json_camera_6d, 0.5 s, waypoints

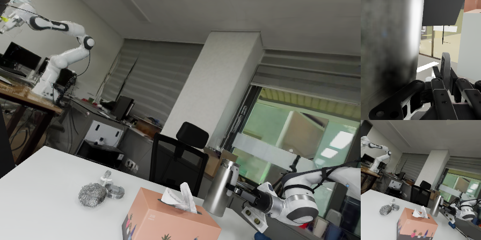R 199 268 713, -89 -44 -15, 17 -1 -98, 11. Camera 308, 44 -89 8
{"arm": {"position": [0.199, 0.268, 0.713], "rotation": [-0.428, 0.900, -0.087, 0.173, -0.012, -0.985], "gripper": 0.011}}

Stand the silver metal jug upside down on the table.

{"arm": {"position": [0.204, 0.261, 0.724], "rotation": [-0.444, 0.893, -0.077, 0.142, -0.015, -0.990], "gripper": 0.000}}
